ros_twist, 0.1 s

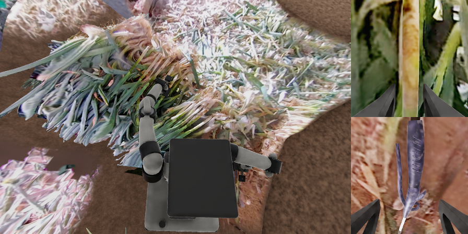R 133 -420 108, -1 0 -100, 7 100 -1, 67. L 611 141 395, 36 -12 -93, -42 -91 -5, 31. Camera -199 39 1558, 46 1 -89, 3 -100 0

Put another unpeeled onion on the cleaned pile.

right_twist: {linear: {x: 0.000, y: 0.000, z: 0.000}, angular: {x: 0.00, y: 0.00, z: 0.00}}
right_gripper: {position: 0.068}
left_twist: {linear: {x: 0.004, y: 0.002, z: 0.001}, angular: {x: -0.04, y: -0.04, z: 0.05}}
left_gripper: {position: 0.027}
